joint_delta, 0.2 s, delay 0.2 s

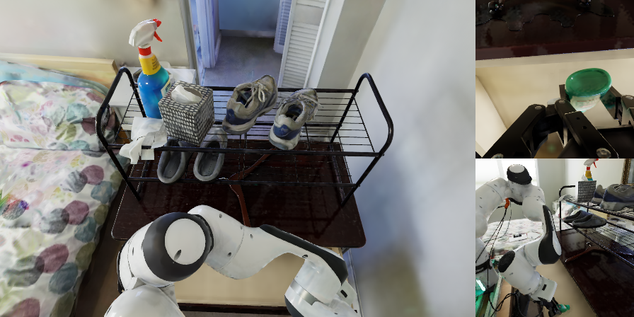R joints -133 -62 114 -155 126 114 -121, 336 -223 -68, 43 3 -90, -5 100 1, 39. Camera 133 13 903, 60 5 -80, 11 -99 1

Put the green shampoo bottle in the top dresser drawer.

R465460543546535492487461
